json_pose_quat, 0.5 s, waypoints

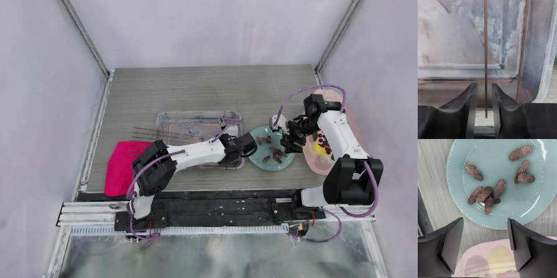R 238 -278 126, 8 48 -87, 99 -17 0, 60. L 219 -41 56, 49 -1 -87, -6 -100 -2, 17. Camera -154 37 941, 47 -1 -88, -5 -100 -1
{"right": {"position": [0.238, -0.278, 0.126], "rotation": [0.164, -0.740, -0.623, -0.192], "gripper": 0.060}, "left": {"position": [0.219, -0.041, 0.056], "rotation": [0.003, -0.967, 0.034, -0.253], "gripper": 0.017}}

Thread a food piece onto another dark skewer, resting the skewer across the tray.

{"right": {"position": [0.243, -0.273, 0.121], "rotation": [0.152, -0.734, -0.637, -0.180]}, "left": {"position": [0.222, -0.036, 0.097], "rotation": [-0.001, -0.968, 0.051, -0.248], "gripper": 0.018}}
